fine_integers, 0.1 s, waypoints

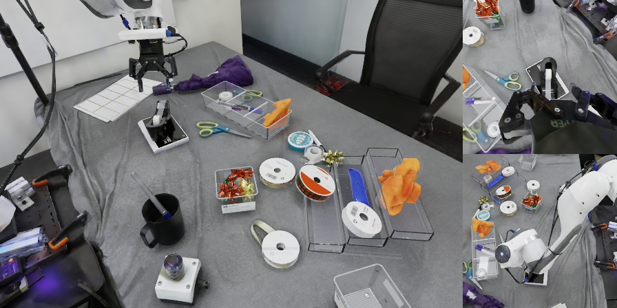R 536 149 149, -30 -38 -88, -79 62 0, 87. Camera 269 -716 624, 39 64 -66, 82 -58 -7
53573,14875,14917,11717,-24046,2961,8722

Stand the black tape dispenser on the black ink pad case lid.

53714,14905,14786,11602,-24148,2913,8800
